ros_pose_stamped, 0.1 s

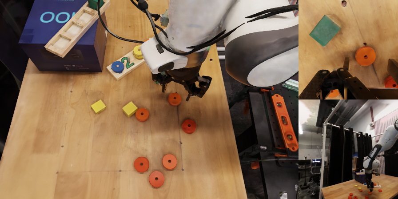R 482 42 41, -1 0 -100, -95 30 0, 59. Camera 530 328 552, 4 -45 -89, -100 -9 0
pose: {position: {x: 0.4823, y: 0.0424, z: 0.0411}, orientation: {x: 0.592, y: -0.806, z: 0.000, w: 0.003}}
gripper: {position: 0.0591}

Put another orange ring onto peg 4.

pose: {position: {x: 0.4825, y: 0.0424, z: 0.0289}, orientation: {x: 0.593, y: -0.805, z: -0.001, w: 0.003}}
gripper: {position: 0.0595}
